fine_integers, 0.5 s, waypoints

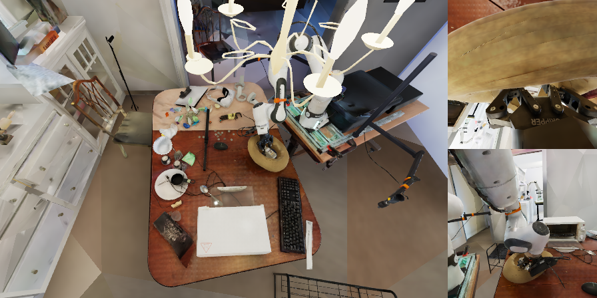R 396 58 66, -3 54 -84, -98 -19 -8, 54. Camera 991 578 1195, -24 -49 -84, -90 43 0
39607,5768,6577,-20877,16720,5236,5388

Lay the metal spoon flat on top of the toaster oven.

39595,5546,6751,-20954,16700,5199,1327
